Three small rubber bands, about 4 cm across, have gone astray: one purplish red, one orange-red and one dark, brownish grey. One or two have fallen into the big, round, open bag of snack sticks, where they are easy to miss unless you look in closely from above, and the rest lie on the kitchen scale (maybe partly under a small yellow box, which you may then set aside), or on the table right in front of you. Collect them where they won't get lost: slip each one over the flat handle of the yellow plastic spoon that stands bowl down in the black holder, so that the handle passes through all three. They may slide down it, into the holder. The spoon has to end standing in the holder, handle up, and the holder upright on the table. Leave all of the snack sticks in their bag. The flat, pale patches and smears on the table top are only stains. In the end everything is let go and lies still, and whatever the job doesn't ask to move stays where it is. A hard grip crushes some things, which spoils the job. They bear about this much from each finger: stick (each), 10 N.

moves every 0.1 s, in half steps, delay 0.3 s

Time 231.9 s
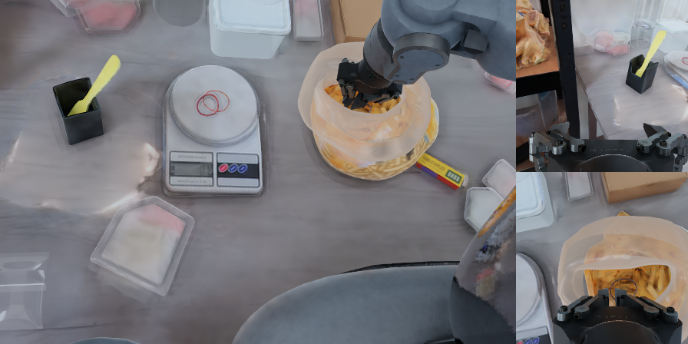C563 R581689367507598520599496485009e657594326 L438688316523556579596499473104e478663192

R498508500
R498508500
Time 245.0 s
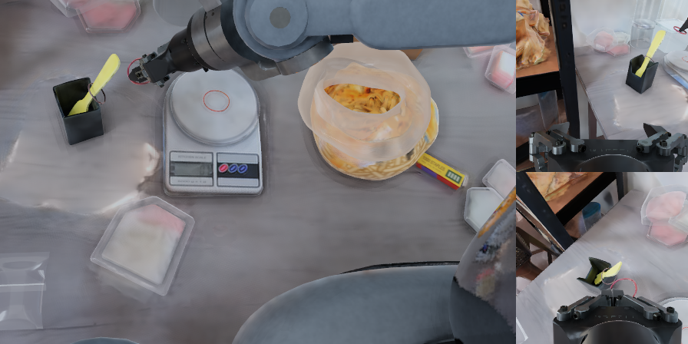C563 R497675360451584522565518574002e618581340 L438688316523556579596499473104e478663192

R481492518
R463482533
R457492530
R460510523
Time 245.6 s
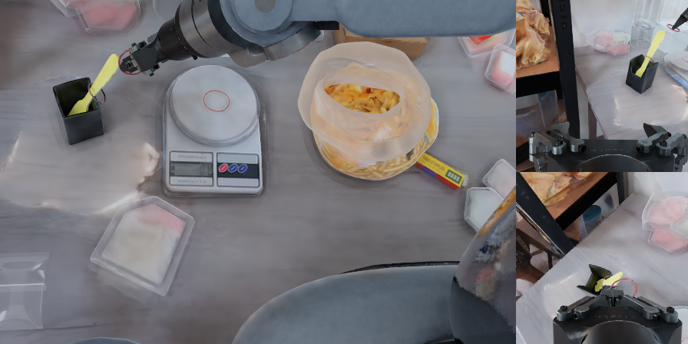C563 R494674363451585522565518574002e615581340 L438688316523556579596499473104e478663192

R481542491
R481542491
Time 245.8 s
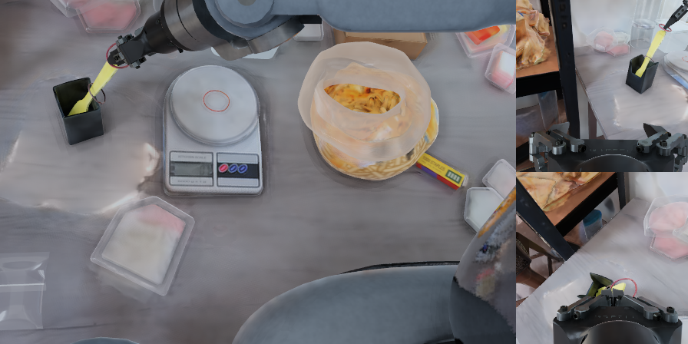C563 R489675366451584523565518574001e610583341 L438688316523556579596499473104e478663192

R491524495500500500514
R496506497500500500510
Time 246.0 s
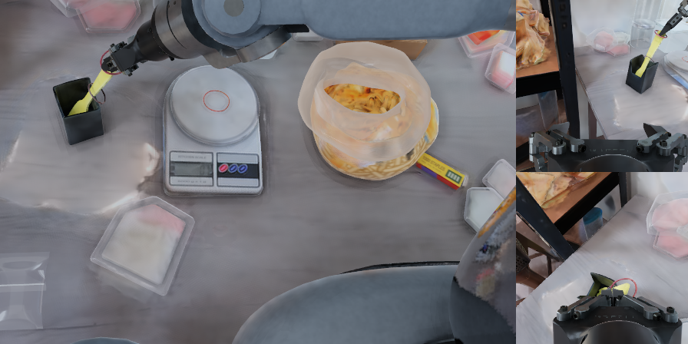C563 R487680365451584523565518574001e608586342 L438688316523556579596499473104e478663192

R498498502500500500507
hold
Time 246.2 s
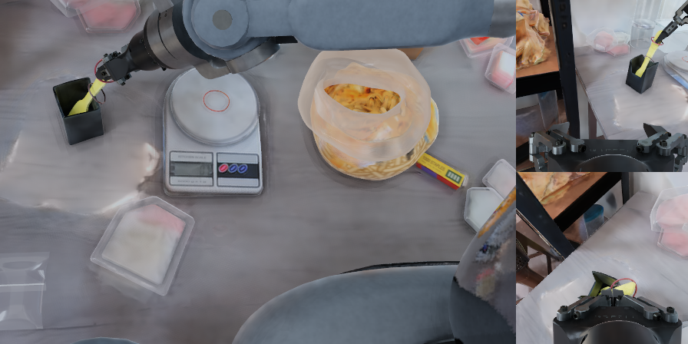C563 R486683364451584522565518574002e606588342 L438688316523556579596499473104e478663192

hold
hold
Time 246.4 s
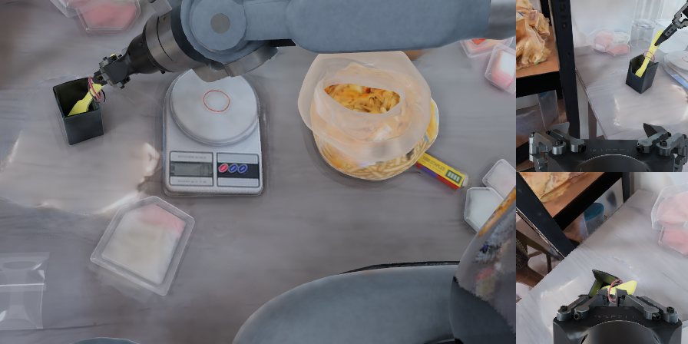C563 R486684364451584522565518574011e605588342 L438688316523556579596499473104e478663192

R499478492
R502456486
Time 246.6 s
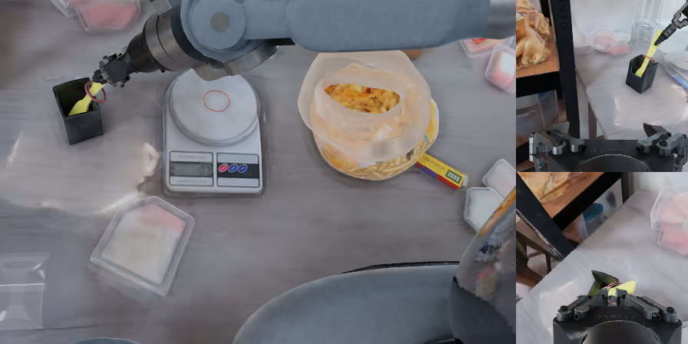C563 R486684364451584523565518574011e605588342 L438688316523556579596499473104e478663192

R505448478
R510456473
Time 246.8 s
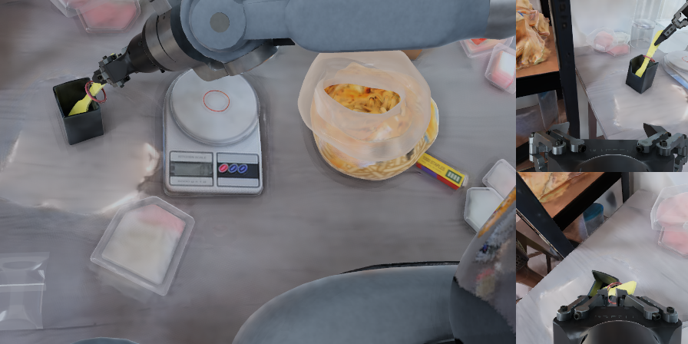C563 R486684364451584522565518574011e605588342 L438688316523556579596499473104e478663192

R505476478
R501490494
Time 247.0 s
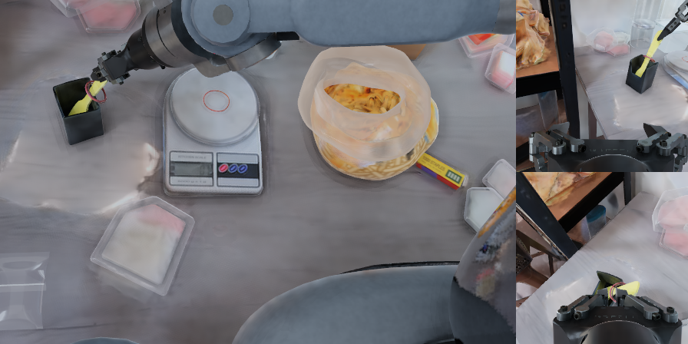C563 R486679362451584522565518574011e606585341 L438688316523556579596499473104e478663192

hold
hold
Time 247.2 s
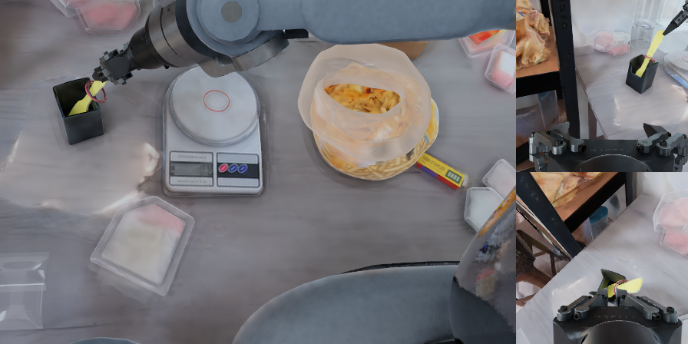C563 R486675360451584522565518574011e608583341 L438688316523556579596499473104e478663192

R556532516499506490500e520498499
R678600541499516465500e565498495
